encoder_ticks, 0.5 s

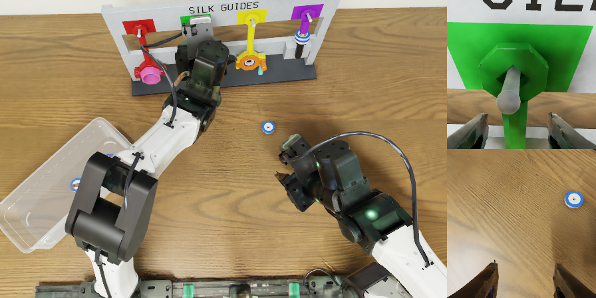R joints 27 57 37 -30 -8 -12, 245 -101 152, 50 41 -76, 64 -77 1, 39. L joints -26 112 76 13 -30 -14, 537 81 194, 93 10 -35, 11 -99 1, 39. Camera 43 39 904, 32 -1 -95, -2 -100 0
2353,2698,2474,1711,1954,1910,39,1747,3320,2908,2200,1709,1894,39

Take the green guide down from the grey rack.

2353,2698,2474,1711,1954,1910,40,1756,3321,2906,2202,1720,1903,0
